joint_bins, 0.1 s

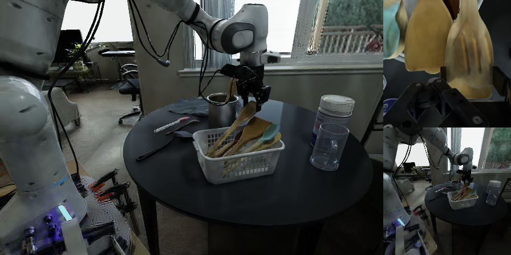R joints -2 27 -13 -99 12 133 -12, 681 -155 188, 13 1 -99, 13 99 2, 60. Camera -1 -569 499, 59 67 -46, 74 -68 -3

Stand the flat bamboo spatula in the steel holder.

130 125 128 132 127 126 131 57
